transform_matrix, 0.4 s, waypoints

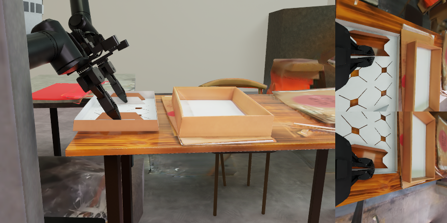R 292 52 43, 52 5 -85, 10 -100 0, 2. L 255 378 29, 50 5 -87, 11 -99 1, 2. Camera 480 -831 292, -4 97 -25, 100 5 0
right matrix: 0.849 0.098 0.519 0.292 0.085 -0.995 0.048 0.052 0.521 0.003 -0.854 0.043; gripper: 0.002
left matrix: 0.860 0.106 0.499 0.255 0.096 -0.994 0.046 0.378 0.501 0.008 -0.866 0.029; gripper: 0.002

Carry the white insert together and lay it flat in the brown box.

right matrix: 0.845 0.080 0.529 0.342 0.070 -0.997 0.040 0.057 0.530 0.003 -0.848 0.119; gripper: 0.000
left matrix: 0.860 0.090 0.502 0.310 0.077 -0.996 0.045 0.384 0.504 0.000 -0.863 0.104; gripper: 0.000
